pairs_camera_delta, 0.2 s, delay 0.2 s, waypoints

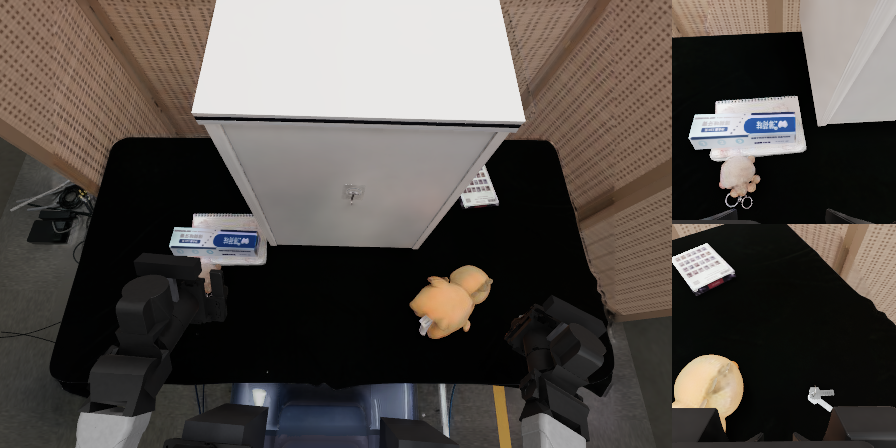R 400 223 747, 35 -37 86, 87 47 -15, 24. L -256 133 680, 6 -44 90, 100 8 -3, 73. Camera 920, 1 -36 -93

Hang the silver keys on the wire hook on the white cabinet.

R: position x=+27 y=+21 z=+55 rotation rx=-0.6 ry=-0.4 rz=+6.2 grip=-1
